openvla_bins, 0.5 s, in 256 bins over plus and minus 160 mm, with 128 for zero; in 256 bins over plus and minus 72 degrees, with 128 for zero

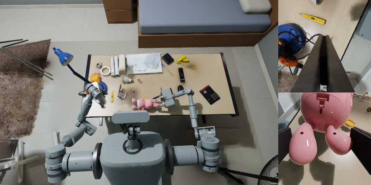R 151 94 1402, -81 36 47, -23 -93 30, 82. L -287 39 1245, 6 24 97, 31 92 -25, 0. Camera 1402, 0 -37 -93

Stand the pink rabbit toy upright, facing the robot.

118 103 55 113 131 135 227 128 128 128 128 128 128 0
